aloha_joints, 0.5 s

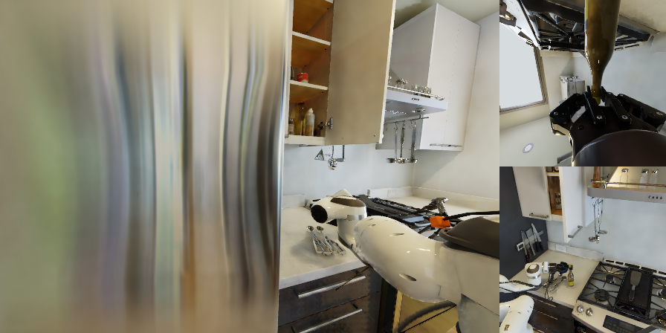R joints -73 -87 92 -145 -7 152 98, 528 -50 214, 41 -91 -1, 91 41 -1, 26. Camera -61 706 444, 94 -34 -9, -33 -94 2
[-1.268, -1.511, 1.604, -2.527, -0.127, 2.644, 1.709, 0.30]

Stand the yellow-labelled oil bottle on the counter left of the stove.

[-1.295, -1.503, 1.652, -2.487, -0.193, 2.628, 1.816, 0.00]
